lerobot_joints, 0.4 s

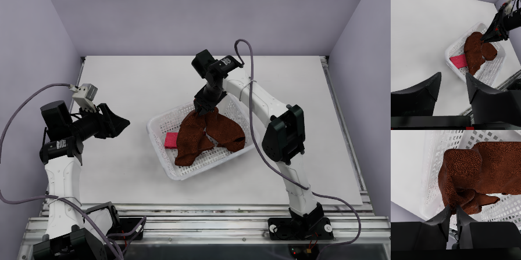R joints 36 130 129 -73 1 78, 378 17 141, 19 14 -97, -64 -73 -24, 10. L joints 19 55 47 -28 48 0, 280 268 235, 76 -53 -39, -35 -83 44, 45. Camera -166 32 953, 50 0 -87, 0 -100 0
{"right_j1.pos": 36.2, "right_j2.pos": 130.4, "right_j3.pos": 128.6, "right_j4.pos": -73.5, "right_j5.pos": 0.5, "right_j6.pos": 77.9, "right_grip.pos": 12, "left_j1.pos": 18.5, "left_j2.pos": 54.5, "left_j3.pos": 46.8, "left_j4.pos": -27.5, "left_j5.pos": 47.7, "left_j6.pos": -0.4, "left_grip.pos": 54}

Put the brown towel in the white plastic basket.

{"right_j1.pos": 36.2, "right_j2.pos": 132.5, "right_j3.pos": 128.2, "right_j4.pos": -72.2, "right_j5.pos": 1.1, "right_j6.pos": 77.3, "right_grip.pos": 55, "left_j1.pos": 18.5, "left_j2.pos": 54.5, "left_j3.pos": 46.8, "left_j4.pos": -27.5, "left_j5.pos": 47.7, "left_j6.pos": -0.4, "left_grip.pos": 55}
